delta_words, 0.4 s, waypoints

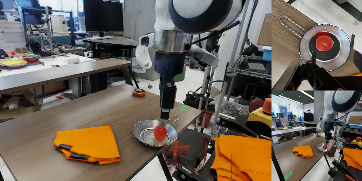R 93 236 442, 2 100 0, -10 0 -100, 69. Camera 341, 2 38 93, 100 -5 0

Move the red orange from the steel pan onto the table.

R right 1 down 78 away 12 tipleft 1 close 1
